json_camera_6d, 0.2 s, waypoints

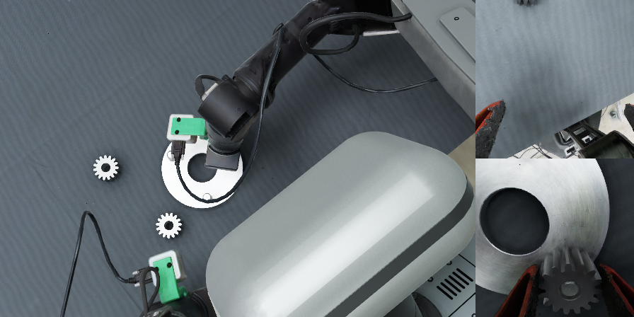R -19 -23 1026, -6 17 98, 12 -98 18, 42. L -55 206 924, 19 -13 97, 91 -34 -22, 93. Camera 1037, 0 -17 -98
{"right": {"position": [-0.019, -0.023, 1.026], "rotation": [-0.990, -0.132, -0.043, 0.123, -0.977, 0.176], "gripper": 0.042}, "left": {"position": [-0.055, 0.206, 0.924], "rotation": [-0.360, -0.931, -0.058, 0.914, -0.340, -0.224], "gripper": 0.093}}

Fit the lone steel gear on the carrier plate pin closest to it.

{"right": {"position": [-0.019, -0.023, 1.028], "rotation": [-0.990, -0.133, -0.045, 0.123, -0.976, 0.178], "gripper": 0.069}, "left": {"position": [-0.055, 0.206, 0.924], "rotation": [-0.360, -0.931, -0.058, 0.914, -0.340, -0.224], "gripper": 0.093}}
